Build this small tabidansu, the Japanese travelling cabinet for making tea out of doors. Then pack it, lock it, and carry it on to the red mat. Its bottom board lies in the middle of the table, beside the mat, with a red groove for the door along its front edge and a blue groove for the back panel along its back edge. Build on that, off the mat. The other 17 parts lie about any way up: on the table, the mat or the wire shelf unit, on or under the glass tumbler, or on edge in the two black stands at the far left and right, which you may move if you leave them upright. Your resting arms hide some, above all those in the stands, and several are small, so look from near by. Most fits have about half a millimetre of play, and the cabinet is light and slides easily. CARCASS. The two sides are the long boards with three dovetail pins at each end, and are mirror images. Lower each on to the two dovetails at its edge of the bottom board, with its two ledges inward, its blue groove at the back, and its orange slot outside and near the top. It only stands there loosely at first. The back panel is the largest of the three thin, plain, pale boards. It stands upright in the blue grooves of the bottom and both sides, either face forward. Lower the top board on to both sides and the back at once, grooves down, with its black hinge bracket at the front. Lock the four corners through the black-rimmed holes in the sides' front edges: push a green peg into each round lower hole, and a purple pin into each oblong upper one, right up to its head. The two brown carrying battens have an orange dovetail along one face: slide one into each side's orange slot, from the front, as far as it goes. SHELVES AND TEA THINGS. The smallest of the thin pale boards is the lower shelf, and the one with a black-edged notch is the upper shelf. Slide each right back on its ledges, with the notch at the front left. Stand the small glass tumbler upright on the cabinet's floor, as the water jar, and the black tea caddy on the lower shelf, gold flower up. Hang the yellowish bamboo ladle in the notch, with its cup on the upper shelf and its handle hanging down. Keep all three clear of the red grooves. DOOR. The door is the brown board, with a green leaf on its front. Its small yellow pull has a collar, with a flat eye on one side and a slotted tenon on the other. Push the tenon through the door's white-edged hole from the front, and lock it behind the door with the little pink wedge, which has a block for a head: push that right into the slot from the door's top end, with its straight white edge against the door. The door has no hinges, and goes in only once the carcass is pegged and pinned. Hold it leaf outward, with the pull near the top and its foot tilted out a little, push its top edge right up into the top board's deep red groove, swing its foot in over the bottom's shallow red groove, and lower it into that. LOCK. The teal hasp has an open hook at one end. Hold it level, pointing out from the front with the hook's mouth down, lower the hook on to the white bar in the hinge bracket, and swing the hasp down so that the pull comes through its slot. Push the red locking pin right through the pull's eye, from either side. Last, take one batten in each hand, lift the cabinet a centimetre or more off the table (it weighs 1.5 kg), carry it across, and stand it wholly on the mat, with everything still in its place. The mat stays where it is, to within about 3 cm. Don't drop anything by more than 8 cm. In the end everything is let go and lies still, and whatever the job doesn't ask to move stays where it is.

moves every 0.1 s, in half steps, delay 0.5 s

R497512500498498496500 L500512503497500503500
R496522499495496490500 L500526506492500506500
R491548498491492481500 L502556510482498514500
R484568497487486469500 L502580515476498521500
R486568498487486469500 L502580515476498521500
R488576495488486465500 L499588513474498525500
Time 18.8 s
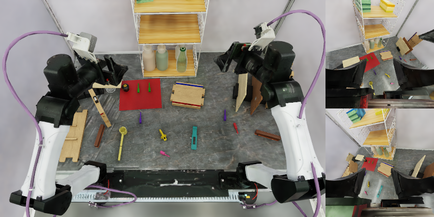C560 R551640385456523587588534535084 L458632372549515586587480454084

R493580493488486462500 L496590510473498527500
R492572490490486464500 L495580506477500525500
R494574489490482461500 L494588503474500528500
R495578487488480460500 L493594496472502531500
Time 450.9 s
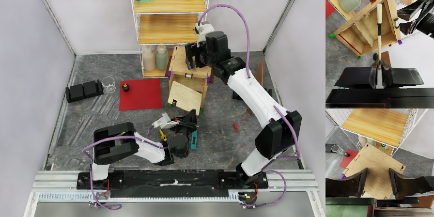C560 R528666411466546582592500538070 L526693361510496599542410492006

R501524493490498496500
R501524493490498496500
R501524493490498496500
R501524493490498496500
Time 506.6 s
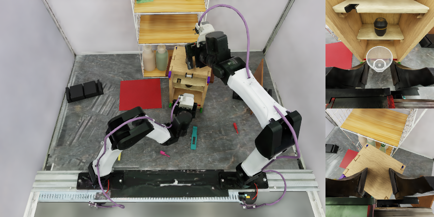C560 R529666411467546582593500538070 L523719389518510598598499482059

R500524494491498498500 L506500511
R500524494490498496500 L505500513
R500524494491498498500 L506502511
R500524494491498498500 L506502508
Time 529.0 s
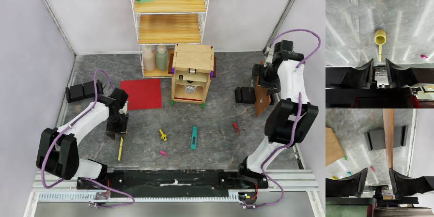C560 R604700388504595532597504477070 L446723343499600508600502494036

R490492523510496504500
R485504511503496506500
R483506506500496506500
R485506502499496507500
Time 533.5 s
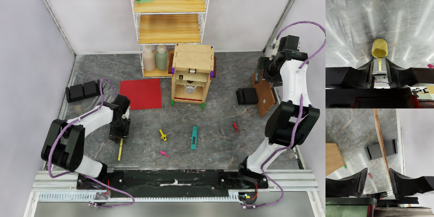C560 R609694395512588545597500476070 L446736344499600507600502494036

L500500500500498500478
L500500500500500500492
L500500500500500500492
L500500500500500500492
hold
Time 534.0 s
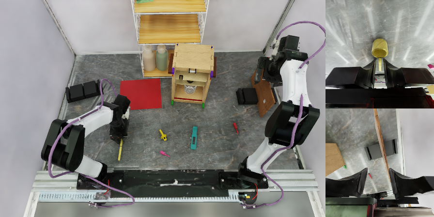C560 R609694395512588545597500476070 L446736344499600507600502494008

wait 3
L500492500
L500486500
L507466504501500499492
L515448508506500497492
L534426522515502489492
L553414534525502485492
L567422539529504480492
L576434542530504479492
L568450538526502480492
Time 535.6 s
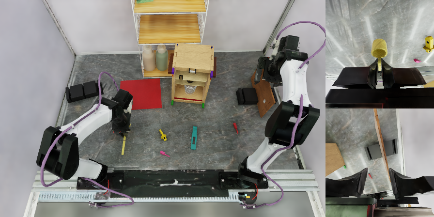C560 R609694395512588545597500476070 L454724348506598519600495491008

L593438571545502471492
L590436568547502472492
L591430572548502474492
L593426576551502473492
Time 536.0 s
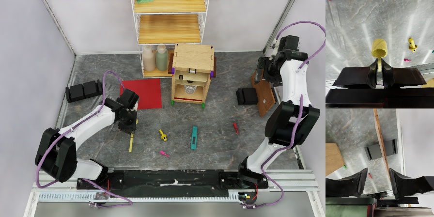C560 R609694395512588545597500476070 L464722351514595528599489488008

L589426575550502475492
L590426576553502478492
L592428578554500479492
L586432572552500482492
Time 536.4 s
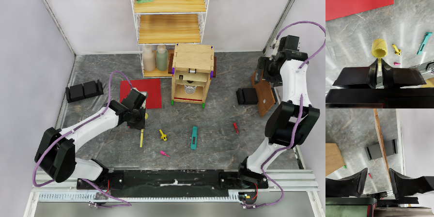C560 R609694395512588545597500476070 L475718356525588540596480482008

L587430576554498482492
L589426581559496483492
L576430574553496486492
L577428576556496489492
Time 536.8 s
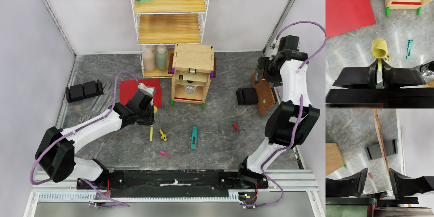C560 R609694395512588545597500476070 L486713361534578553594477474008

L575424578562494491492
L576424583568490494492
L575428578571488497492
L562428578569482498492
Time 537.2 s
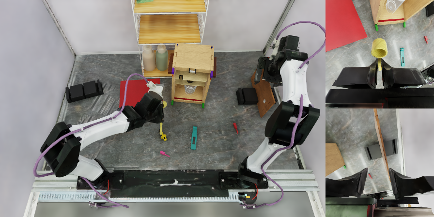C560 R609694395512588545597500476070 L497711367538566564592478468008

L552424574568478497492
L539424567565474497492
L530422562563472495492
L520422553559468491492
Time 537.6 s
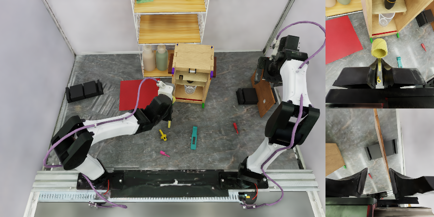C560 R609694395512588545597500476070 L507711373538552577592486464008

L512422546556468489492
L505422545549468485492
L501426547543470482492
L498432552536474481492
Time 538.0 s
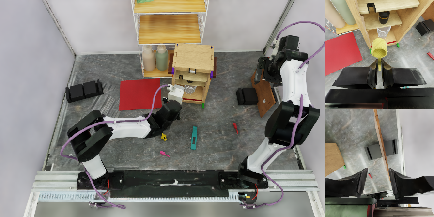C560 R609694395512588545597500476070 L513710380531534589594500467008

L501436555530478482492
L502440545525484485492
L501446544518486486492
L496454543515488489492
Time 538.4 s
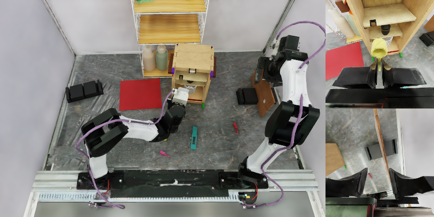C560 R609694395512588545597500476070 L514708385521516596597505478008

L496460543512490489492
L496468540510492492492
L497470530508494494492
L503468530508496494492
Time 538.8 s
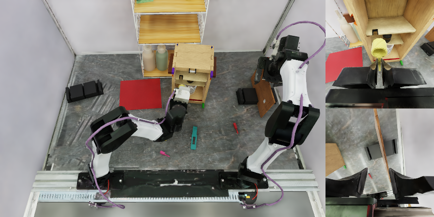C560 R609694395512588545597500476070 L516705389517507598598503483008

L506470529508496494492
L506472529508496494492
L503474527507496495492
L503474524507498495492
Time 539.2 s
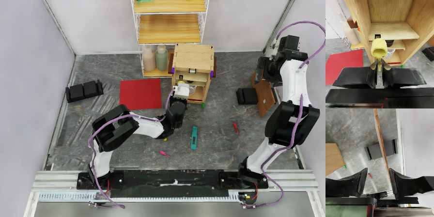C560 R609694395512588545597500476070 L515704393514505599599502486008

L504472520507498495492
L505474518508498497492
L505476515508498497492
L505476515507498495492
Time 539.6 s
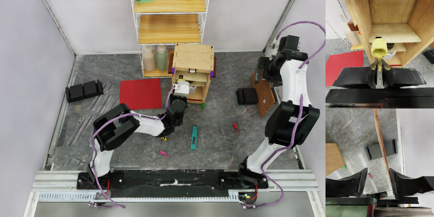C560 R609694395512588545597500476070 L515704395513505599599501487008

L505472515508498494492
L504470514508498494492
L502480510506500497492
L500492506
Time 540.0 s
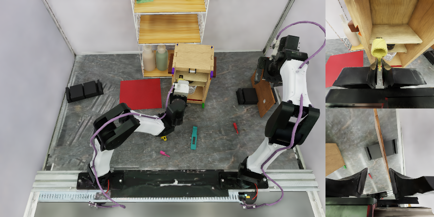C560 R609694395512588545597500476070 L515704396513505599599501487008

hold
hold
hold
hold
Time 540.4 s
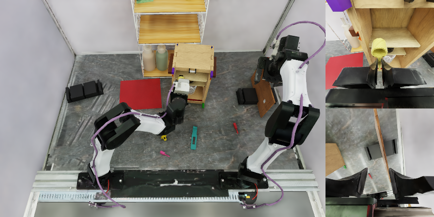C560 R609694395512588545597500476070 L516700398512501599599499488008

L500502503
L500500508
L501500511
L501500514
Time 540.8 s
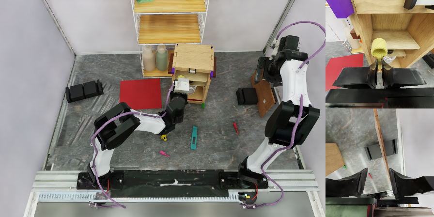C560 R609694395512588545597500476070 L516700398512501599599500488008

L501502514
L501504514
L501506511
L500508508
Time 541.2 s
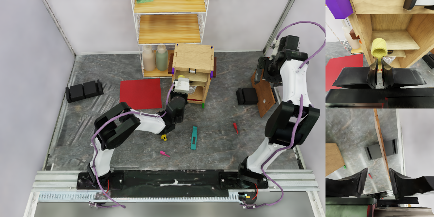C560 R609694395512588545597500476070 L516700399513500599599499487008

L500510506
L500510506
L499510504
L499510504
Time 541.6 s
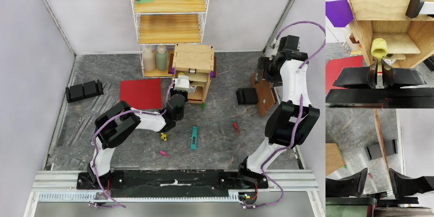C560 R609694395512588545597500476070 L516698401512499599599498488008

L499512504
L500512503
L500512503497500506492
L500512503497500506492
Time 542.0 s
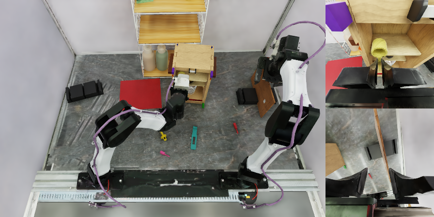C560 R609694395512588545597500476070 L516698402512499599599498487008

L499510504
L499508504
L499506504
L499506504
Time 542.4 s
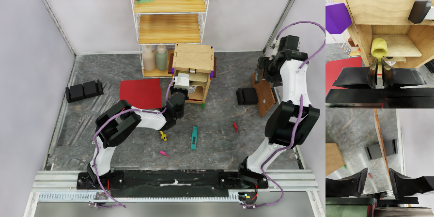C560 R609694395512588545597500476070 L516698403513499599599498487008

L499508504
L499508504
L500508503
L500508500
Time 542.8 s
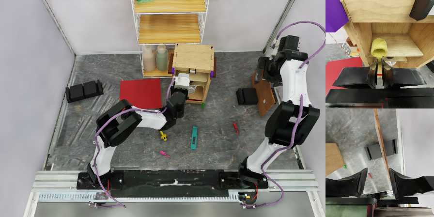C560 R609694395512588545597500476070 L516699404512499599599499488008

L500506500
L500508500
L500506500
L499506499
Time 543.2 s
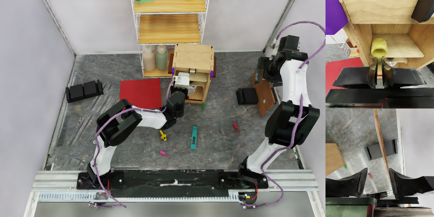C560 R609694395512588545597500476070 L516699404512499599599499488008

L499506499
hold
hold
hold
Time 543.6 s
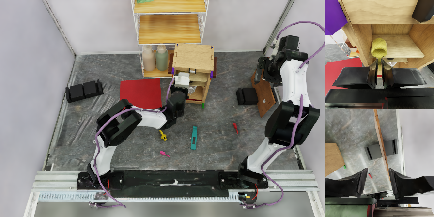C560 R609694395512588545597500476070 L517699404512500599599499488008

hold
L500502503
L502502504
L502504507
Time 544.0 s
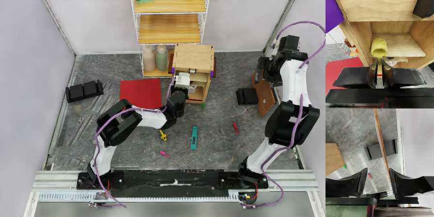C560 R609694395512588545597500476070 L517700404513500599599500487008

L503504508
L505502510500498497492
L505500510
L503500508
L502502507
L502502504
L502504504
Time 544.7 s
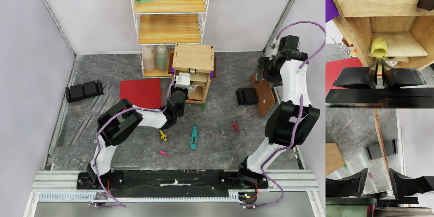C560 R609694395512588545597500476070 L517701405512501599599501488008

L503504503
L503504503
L501504501
L501504501
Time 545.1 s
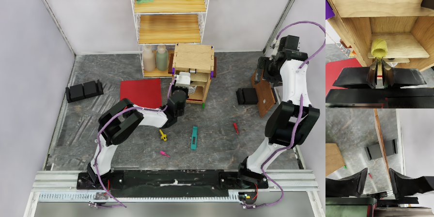C560 R609694395512588545597500476070 L517701406512501599599501488008

L501504501
hold
hold
hold
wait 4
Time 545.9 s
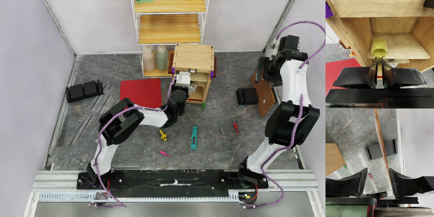C560 R609694395512588545597500476070 L517701407512500599599500488008

hold
hold
L500504500
L500504503
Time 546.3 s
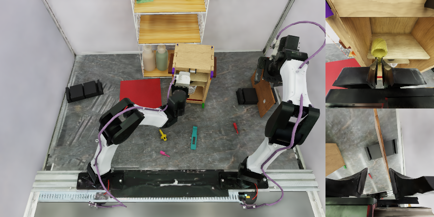C560 R609694395512588545597500476070 L517701407512500599599499488008

L500504503
L500504503
L499504501
L499504501
L499504501
L499504501
L499504501
L499504501
L500504500
L499504499
L499504499
L499504499
L499504499
L499504499
L499504499500500503514
L499504499500500503510
L499504499499500501509
L499494499
L499482499
L499480499
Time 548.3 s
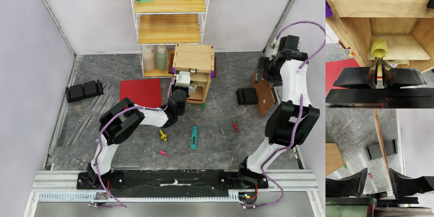C560 R609694395512588545597500476070 L517701407512500599599499488009

L498480496
L497480492
L496482483
L496480475504500496500
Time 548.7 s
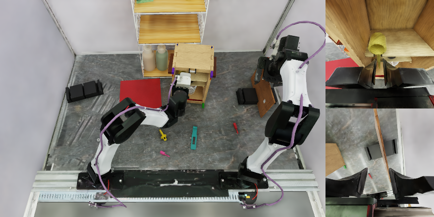C560 R609694395512588545597500476070 L517704407512503599599502488018

L500474465505500494500
L501464457508498491500
L505456450509498490500
L506456449509498490500
L503458455508496488500
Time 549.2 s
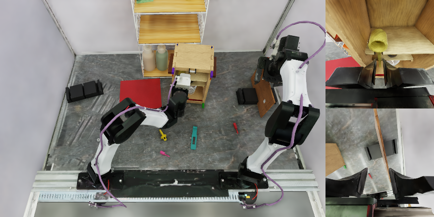C560 R609694395512588545597500476070 L516707406512505599599504488018

L501460463508496488500
L497462470507494490500
L499464472507496490500
L500464473507496490500
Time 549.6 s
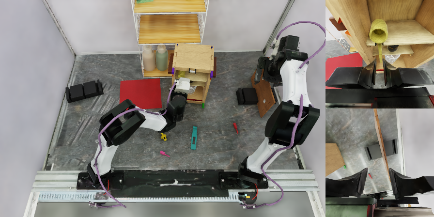C560 R609694395512588545597500476070 L516708400513505599599504487018

L501466472507496490500
L501466472507496490500
L500466476507496490500
L501464482507496490500
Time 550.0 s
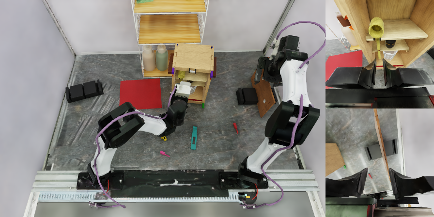C560 R609694395512588545597500476070 L516707397513505599599504487018

L501464487507496490500
L501464490507496490500
L501466490507496490500
L501466490507496490500
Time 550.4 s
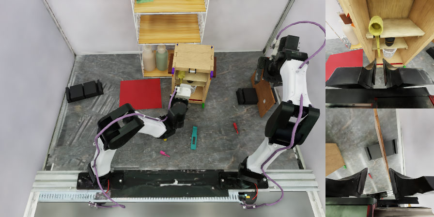C560 R609694395512588545597500476070 L516707394513505599599505487018

L502470491505498491500
L501480493504498493500
L499494499
L497504500
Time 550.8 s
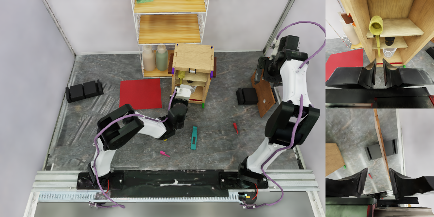C560 R609694395512588545597500476070 L516707393512504599599504488018

L500508500
L500508500
L501506501
L501506501
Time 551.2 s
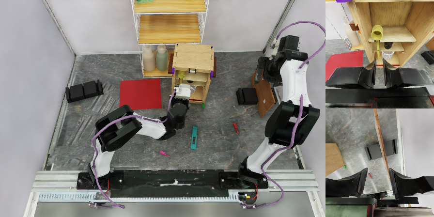C560 R609694395512588545597500476070 L516702392511500599599499489018

L501506501
L501506501
L501506501
L501506501
R504500498500498500464 L503506500499504504517
R507498495500494500464 L501508499498506509517
R515496492500488500474 L504510496495512517513
R522492490500480500500 L504512493494516524500
R529492486500476500500 L507512490492524536500
